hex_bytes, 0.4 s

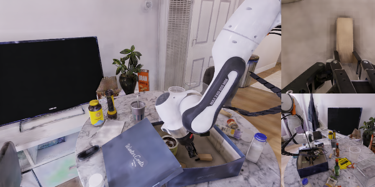R 244 563 474, 49 87 -3, -6 0 -100, 25. Camera 583, -1 44 90, 100 2 0

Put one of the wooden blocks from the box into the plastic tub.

8B177770B800800800FFB
